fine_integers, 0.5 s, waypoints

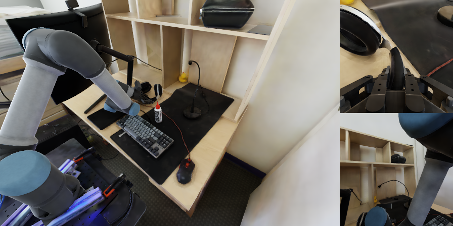R 675 125 28, 65 -45 -62, -57 -82 0, 18. Camera 98 -462 620, 61 44 -66, 59 -81 0
67463,12544,2841,24881,-7833,12126,1754

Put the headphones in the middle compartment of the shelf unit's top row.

66594,10140,23792,25436,-7511,13216,0
